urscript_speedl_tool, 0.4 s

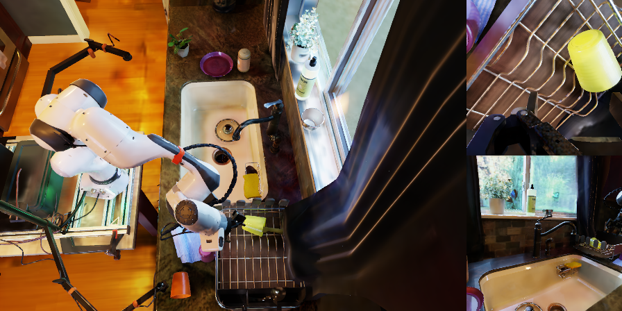R 28 1101 248, 42 91 6, 67 -35 66, 77. Camera 1284, 1 89 46, 100 -2 0

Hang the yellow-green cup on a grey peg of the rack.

speedl(in_tool([0.044, 0.015, 0.031, -0.22, -0.13, -0.32]), a=5)
rq_move(38)
